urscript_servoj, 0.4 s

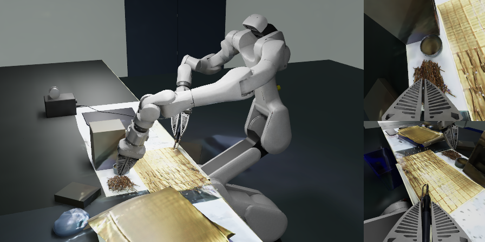R joints -89 -60 4 -151 44 -59 23, 352 -56 80, 34 63 -70, 88 -47 0, 22. L joints -8 46 91 -63 -15 -1 -56, 686 199 57, 27 -37 -89, -93 12 -34, 3. Camera 975 1683 816, -32 -88 -34, -94 35 0
servoj([-1.5597, -1.0457, 0.0704, -2.6295, 0.7672, -1.0313, 0.4009]) # right
rq_move(209) # right
servoj([-0.1311, 0.7990, 1.5804, -1.0941, -0.2656, -0.0097, -0.9852]) # left
rq_move(249) # left

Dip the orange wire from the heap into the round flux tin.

rq_move(255) # right
servoj([-0.2334, 0.7243, 1.6385, -1.3799, -0.2359, 0.5561, -1.0088]) # left
rq_move(255) # left
